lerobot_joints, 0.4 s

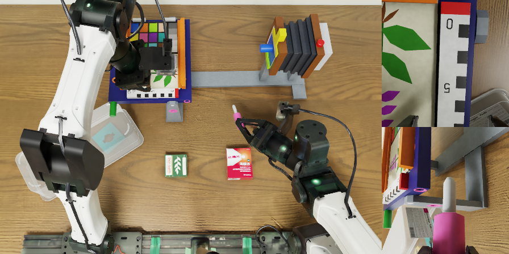R joints 13 58 21 11 -31 55, 283 -100 161, 64 67 -38, -1 -49 -87, 16. L joints -11 115 119 -89 17 77, 375 134 206, 1 -28 -96, -100 -5 1, 34. Camera 22 31 890, 33 -1 -94, 0 -100 1
{"right_j1.pos": 12.8, "right_j2.pos": 57.5, "right_j3.pos": 20.8, "right_j4.pos": 10.7, "right_j5.pos": -31.1, "right_j6.pos": 54.6, "right_grip.pos": 17, "left_j1.pos": -10.7, "left_j2.pos": 115.2, "left_j3.pos": 118.6, "left_j4.pos": -89.4, "left_j5.pos": 16.9, "left_j6.pos": 76.6, "left_grip.pos": 36}

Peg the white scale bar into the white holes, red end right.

{"right_j1.pos": 39.2, "right_j2.pos": 58.2, "right_j3.pos": 21.3, "right_j4.pos": 11.0, "right_j5.pos": 2.0, "right_j6.pos": 63.2, "right_grip.pos": 1, "left_j1.pos": -5.9, "left_j2.pos": 108.7, "left_j3.pos": 112.4, "left_j4.pos": -85.1, "left_j5.pos": 20.9, "left_j6.pos": 67.3, "left_grip.pos": 36}
